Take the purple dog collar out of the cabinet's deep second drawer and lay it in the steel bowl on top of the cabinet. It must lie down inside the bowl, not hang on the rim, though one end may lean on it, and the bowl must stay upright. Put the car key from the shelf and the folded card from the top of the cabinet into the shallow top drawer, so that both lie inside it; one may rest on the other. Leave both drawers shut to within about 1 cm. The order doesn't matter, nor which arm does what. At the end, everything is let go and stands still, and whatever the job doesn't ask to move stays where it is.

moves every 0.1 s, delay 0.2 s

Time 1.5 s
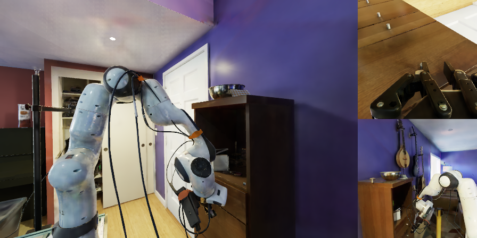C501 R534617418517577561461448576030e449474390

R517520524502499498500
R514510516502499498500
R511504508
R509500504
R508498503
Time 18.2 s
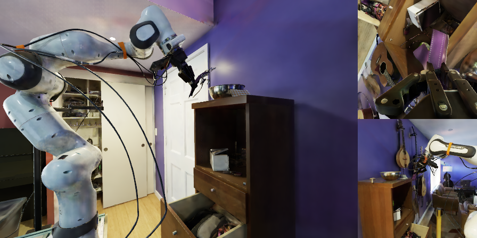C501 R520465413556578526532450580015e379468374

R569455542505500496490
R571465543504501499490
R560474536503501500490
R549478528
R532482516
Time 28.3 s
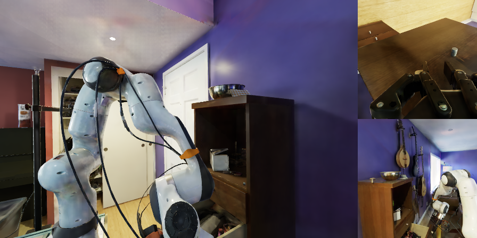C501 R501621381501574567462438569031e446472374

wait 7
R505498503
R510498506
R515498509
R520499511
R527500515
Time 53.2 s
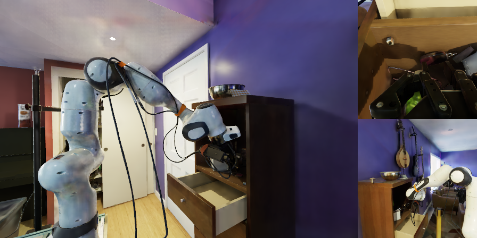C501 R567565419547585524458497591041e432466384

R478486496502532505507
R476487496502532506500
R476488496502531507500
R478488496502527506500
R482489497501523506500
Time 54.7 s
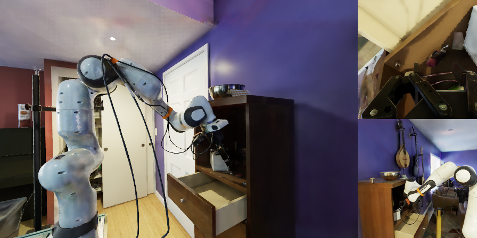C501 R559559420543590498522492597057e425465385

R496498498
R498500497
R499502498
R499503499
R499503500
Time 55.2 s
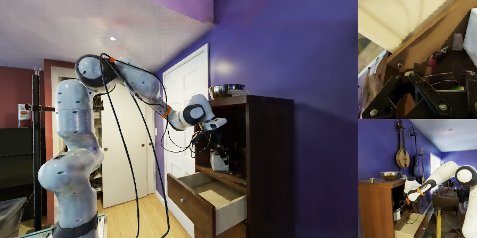C501 R558557419542590497523493597057e424464385

R499502501
hold
hold
hold
hold
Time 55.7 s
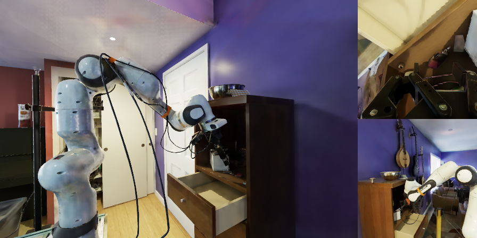C501 R558558419542591497523493597057e424464385

R504501501500494497500
R507503502500488494500
R513509503500480492500
R518513503500476490500
R523518503500481493500
R527521503500487495500
R523517504501493498500
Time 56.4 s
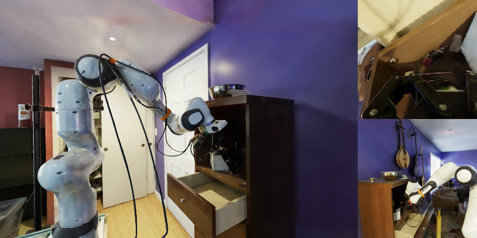C501 R560560420549587504505492600057e425464384

R518511504501495499500
R515505503501497499500
R513500502
R511499502
R511500501
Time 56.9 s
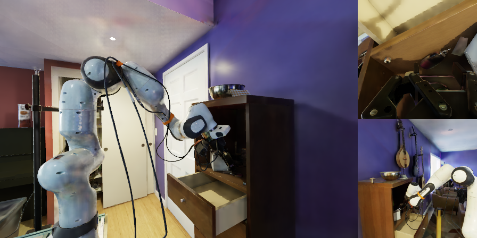C501 R564564421551586507498493600057e430466384

R510501501
R507502502
R504502503
R501501503
R499500503
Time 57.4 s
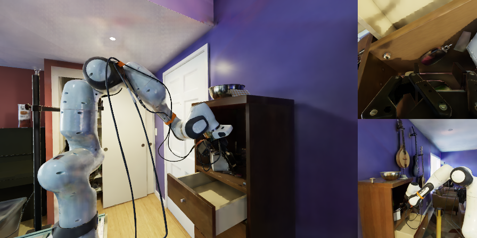C501 R567564420551585509496492600057e431466384

R498499501
R498499500
R498499499
R498499499
R498499499
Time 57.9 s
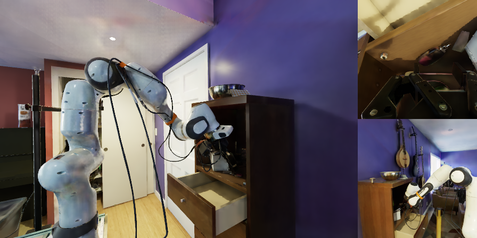C501 R567564421551585509496492600057e433467385

R498499499
R498499499
R498499499
R498499499
R503507500
R508515501
R511521502
R515526503
R516526503
R518524504
R515516504
R512510504
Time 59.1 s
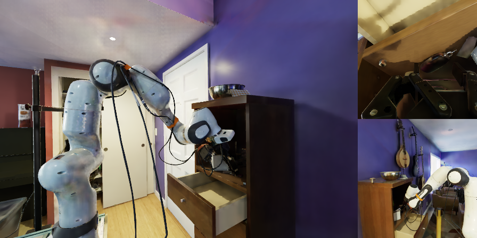C501 R569570421551586509496492600057e436468385

R509506503
R508503502
R507503502
R506503502
R504503501
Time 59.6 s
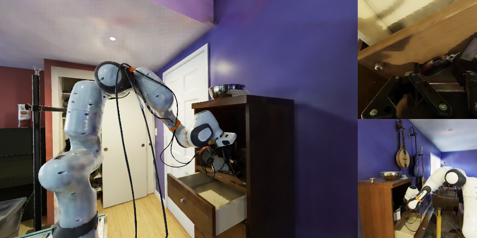C501 R571573422551585509496492600057e440469385

R502502501
hold
hold
hold
hold
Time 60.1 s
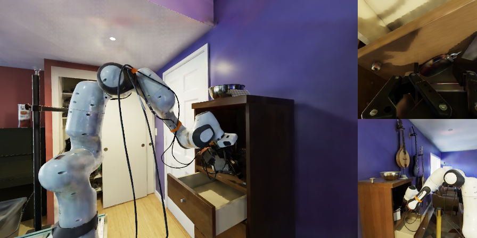C501 R572574422551585509496492600057e441470385

R499500499500500500460
R499500499500500500460
R499499499500500500460
R498500500500500500460
R498500500500500500460
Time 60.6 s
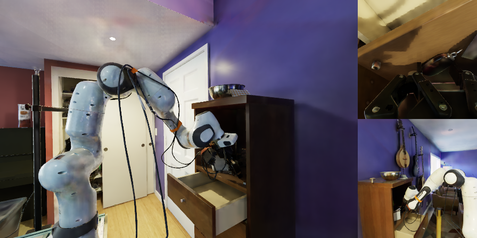C501 R573574422552585509496492600048e441470385

R498500500500500500460
hold
hold
hold
hold
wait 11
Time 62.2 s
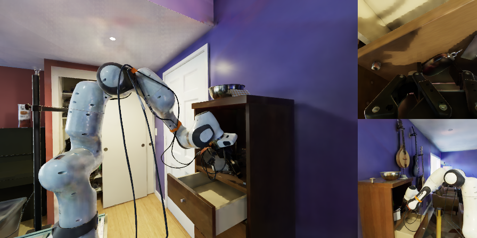C501 R572574422552585509496492600048e440469385

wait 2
R498492497
R495484494
R483477488499500504490
R472472482499499507490
R453477476499498514490
R438483473499497519490
R435499475499497520490
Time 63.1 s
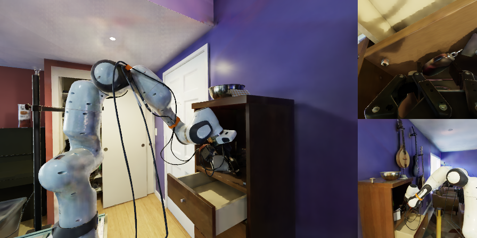C501 R567568418547588508498492600048e434467384

R439512479499496518490
R454537486500496513490
R468557490501497509490
R482569494501497506490
R494572497501498502490
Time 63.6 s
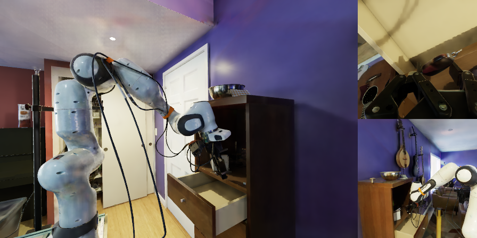C501 R546574410528596507498493600048e425464383

R503563500
R507552501
R509538501
R510528501
R510516501
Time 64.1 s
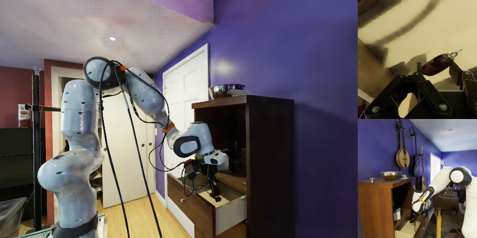C501 R542597409525597508497493600048e433467384

R510509501
R510503501
R510501502
R509501502
R509501502
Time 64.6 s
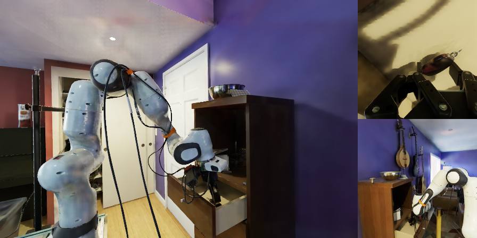C501 R542601409525597508497493600048e438468384

R509501502
R508501501
R506501501
R504501500
hold
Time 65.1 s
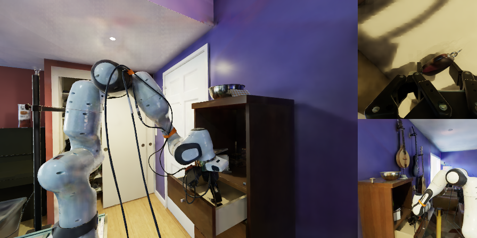C501 R544601409526596508497492600048e438468384

hold
hold
hold
hold
hold
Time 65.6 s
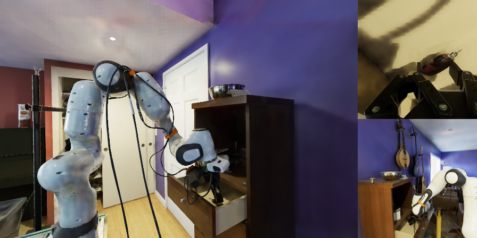C501 R545601409526596508497492600048e439469384

R498499501
hold
hold
hold
hold
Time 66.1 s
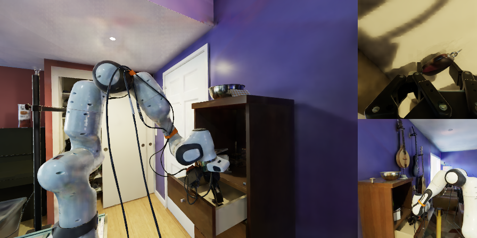C501 R545601409526596508496492600048e439469384

hold
R499499500500500501515
R499500500500500501515
R499489500500500501515
R499479500500500501509
R498458499
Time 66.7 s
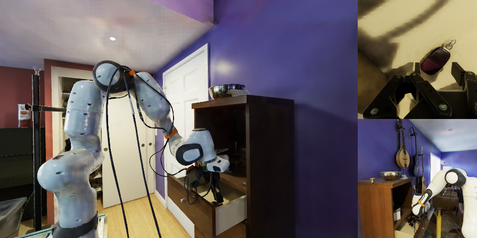C501 R545601409526596508496492600063e438468384

R496441499
R492421498500500501500
R488409497
R485401497498498496500
R484398497495496493500
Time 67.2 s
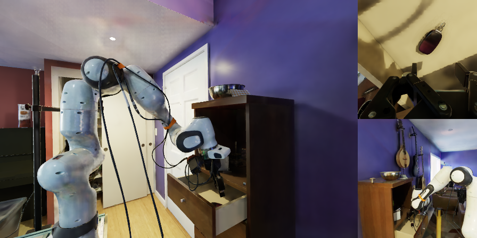C501 R546581409527596508496493600063e426465383

R483399498492493488500
R483400498488491485500
R484402499487490484500
R485402499486490483500
R486402498486491483500
